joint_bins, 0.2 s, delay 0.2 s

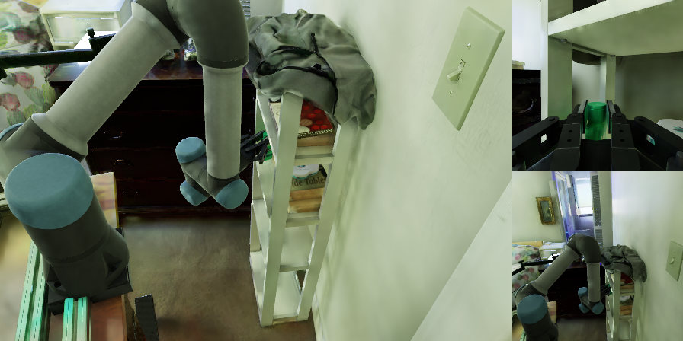R joints -160 -32 126 -103 86 181, 501 347 -58, 90 41 16, 41 -91 0, 22. Camera 162 -500 600, 26 71 -66, 94 -35 0

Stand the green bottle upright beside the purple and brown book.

146 95 155 133 160 124 1
